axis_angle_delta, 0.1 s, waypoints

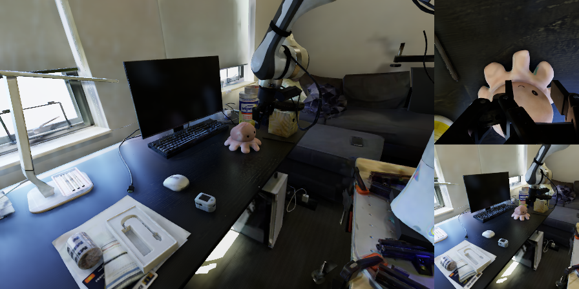R 500 -236 129, 16 -4 -99, 21 98 0, 47. Camera 212 533 435, 50 -74 -44, -84 -54 -5

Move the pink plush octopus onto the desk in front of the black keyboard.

position: 0.0 0.0 -2.0; gripper: 4.8
